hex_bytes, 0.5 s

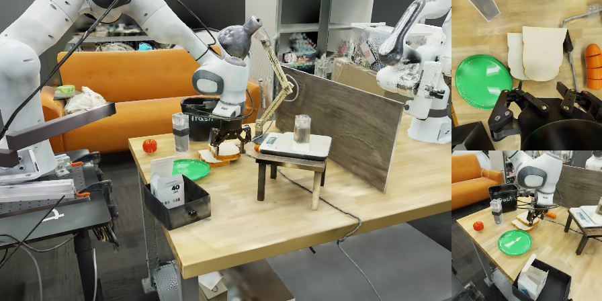R 12 527 1273, -5 98 16, 96 0 29, 88. Camera 576, 0 38 93, 100 0 0

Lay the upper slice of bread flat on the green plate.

8037FC7FD800800800000
